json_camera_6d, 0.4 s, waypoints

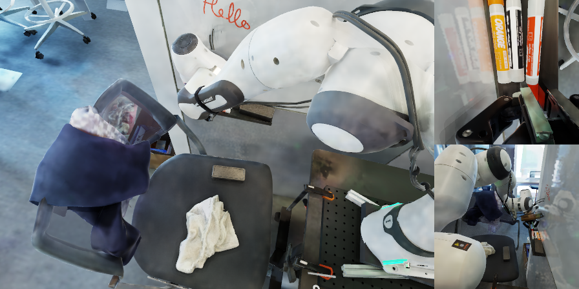R -48 -160 916, 9 26 96, -32 92 -22, 17. Camera 843, 0 -51 -86
{"arm": {"position": [-0.048, -0.160, 0.916], "rotation": [0.943, 0.286, -0.170, -0.320, 0.922, -0.220], "gripper": 0.017}}

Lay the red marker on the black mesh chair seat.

{"arm": {"position": [-0.047, -0.156, 0.863], "rotation": [0.943, 0.286, -0.170, -0.319, 0.922, -0.220], "gripper": 0.000}}
